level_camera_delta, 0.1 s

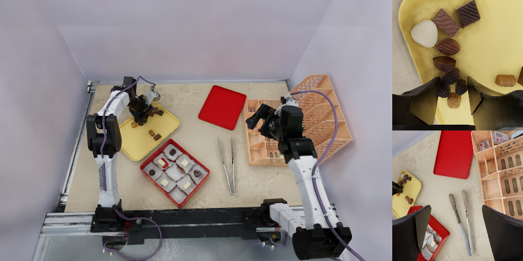R 258 728 461, -14 56 82, 89 42 -14, 87. L -254 953 637, 32 92 24, 63 -2 -78, 47. Camera 979, 2 86 51, 100 -2 0

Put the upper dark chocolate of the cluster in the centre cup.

R500500500 L500501507503500499501
